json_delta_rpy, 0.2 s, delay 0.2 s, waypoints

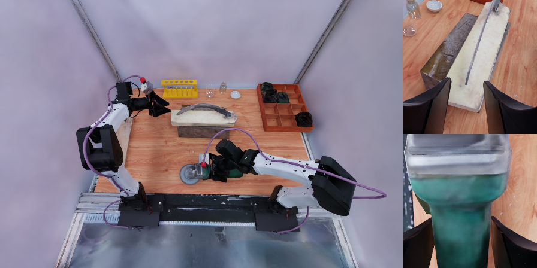R 134 -31 67, -1 65 -76, 100 2 0, 63. L 414 199 218, 29 -94 -15, -95 -31 10, 41. Camera -116 13 857, 51 2 -86, 2 -100 -2

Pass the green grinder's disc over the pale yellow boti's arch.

{"right": {"position": {"x": 1.9, "y": 0.9, "z": 1.8}, "rotation": {"roll": 0.5, "pitch": -1.0, "yaw": -0.1}, "grip": 0.25}, "left": {"position": {"x": -13.5, "y": -18.3, "z": -10.6}, "rotation": {"roll": 8.9, "pitch": -11.6, "yaw": -12.9}, "grip": 1.00}}
